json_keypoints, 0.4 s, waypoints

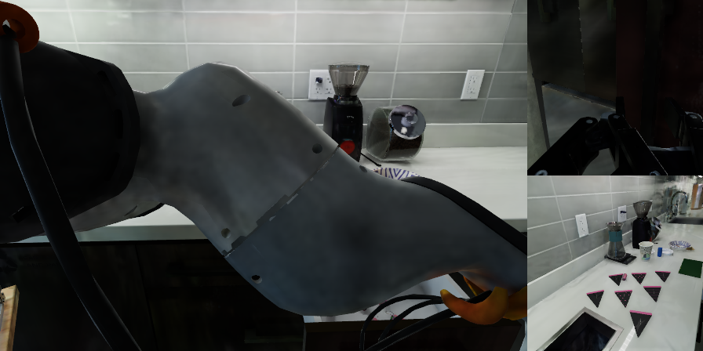R 628 -340 -117, 47 67 -58, 33 47 82, 42. Camera 261 -426 351, 53 76 -38, 82 -58 0
{"arm": {"points": [572.5, -421.1, -47.7, 618.2, -355.2, -142.3, 638.7, -325.7, -91.2]}}

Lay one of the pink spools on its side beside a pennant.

{"arm": {"points": [568.5, -443.6, 20.7, 601.5, -381.6, -80.6, 610.6, -344.5, -39.2]}}
